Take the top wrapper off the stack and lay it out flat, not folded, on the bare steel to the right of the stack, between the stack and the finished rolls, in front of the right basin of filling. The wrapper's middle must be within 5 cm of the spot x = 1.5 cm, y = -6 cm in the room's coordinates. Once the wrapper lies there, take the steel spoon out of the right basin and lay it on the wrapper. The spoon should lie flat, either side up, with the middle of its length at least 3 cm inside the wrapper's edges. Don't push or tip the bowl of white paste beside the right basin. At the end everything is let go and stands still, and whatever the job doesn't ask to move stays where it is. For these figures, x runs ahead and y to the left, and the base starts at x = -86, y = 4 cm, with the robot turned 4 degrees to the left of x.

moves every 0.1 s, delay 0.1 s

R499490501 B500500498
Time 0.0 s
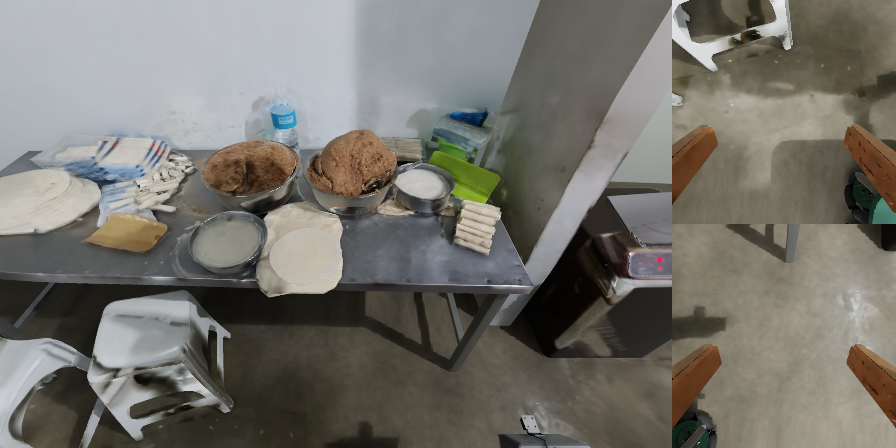C544 R608727296503591541600497499072e611642192 L394732275499592539600500500072e390638174 E500544

R500481500500502500500 L496500501
R497467501499503500500e517497500 L496500501
R495455502499504501500e523496503 L498500501
R496447504500503500500
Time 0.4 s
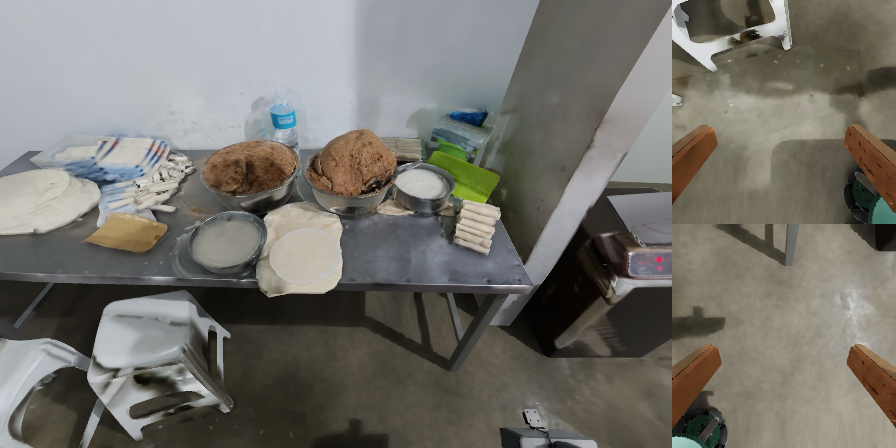C544 R606717297504592540600497495072e614642192 L395732275500592539600500500072e390638174 E500544

R494442504499504500500 L498500500
R491440506500505501500e509501518
R490440507500504501500e510501525
R488442508499504500500
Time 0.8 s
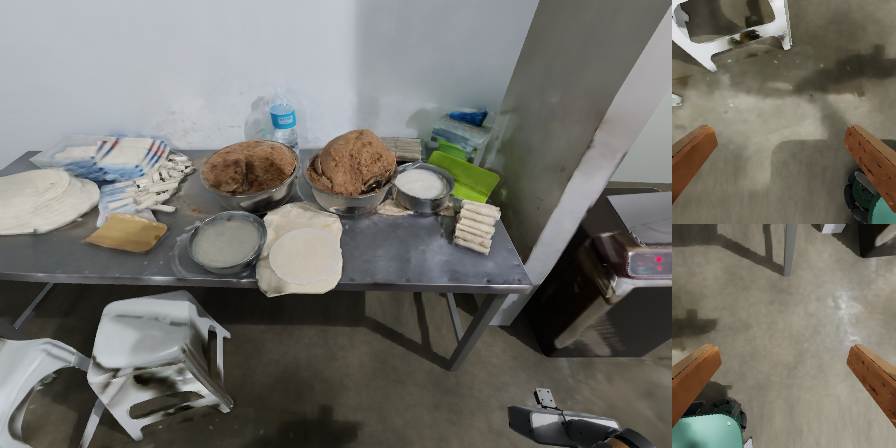C545 R602692299507592538599497489072e616642199 L395732275500592539600500500072e390638174 E500544

R484442510500505501500
R478445513500505502492
R474447514500506502492
R466451517500506502486
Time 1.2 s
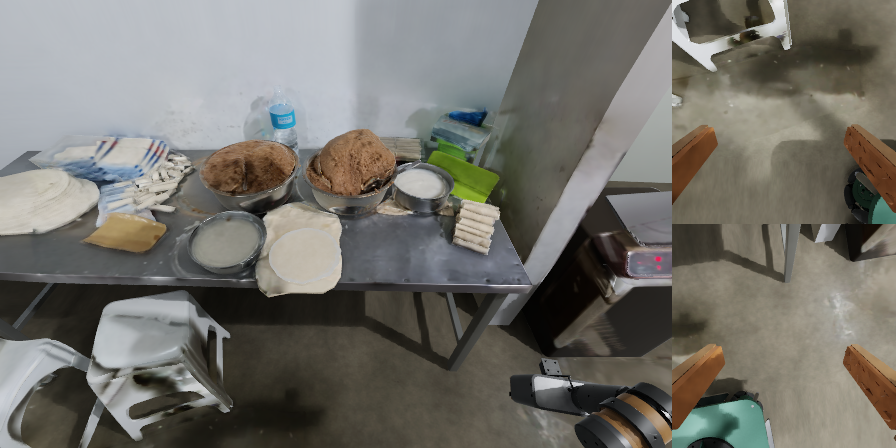C545 R594667303509593536598498481067e609643217 L394732275500592539600500500072e390638174 E500544

R462457519499506501488
R462462519499505501486
R464466519500505502489
R472476513500504501491
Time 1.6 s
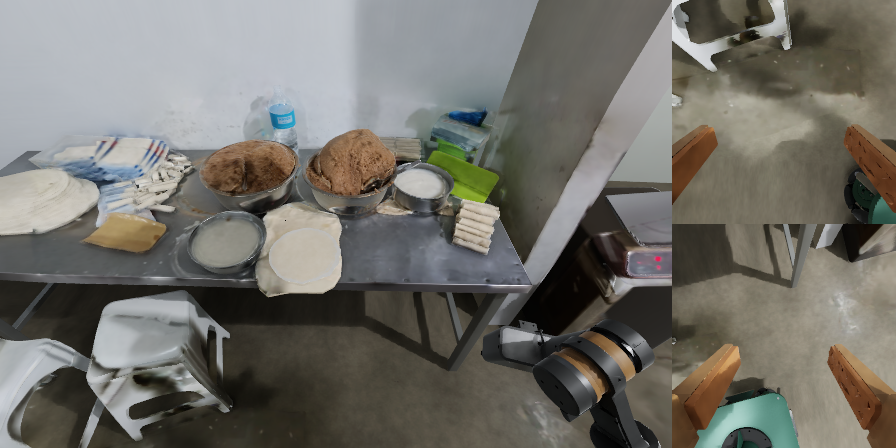C545 R578649311510593534596499472048e593639238 L394733275500592539600500500072e390638174 E500544

R481483509500502501494
R491492503
hold
R502502499
